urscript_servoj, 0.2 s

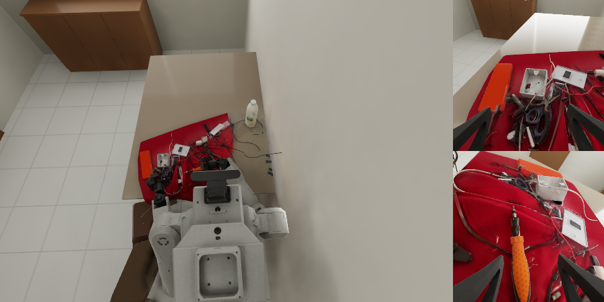R joints -4 -7 28 96 31 -2 61, 481 135 107, 16 85 -50, 93 4 38, 65. L joints -36 3 20 -131 15 27 -3, 397 399 195, 91 24 -33, 26 -97 0, 89. Camera -125 -31 1489, 46 -2 -89, -6 -100 -1
servoj([-0.0739, -0.1175, 0.4841, 1.6804, 0.5407, -0.0374, 1.0654]) # right
rq_move(72) # right
servoj([-0.6243, 0.0606, 0.3408, -2.2829, 0.2631, 0.4666, -0.0462]) # left
rq_move(2) # left

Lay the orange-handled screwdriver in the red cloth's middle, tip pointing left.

halt
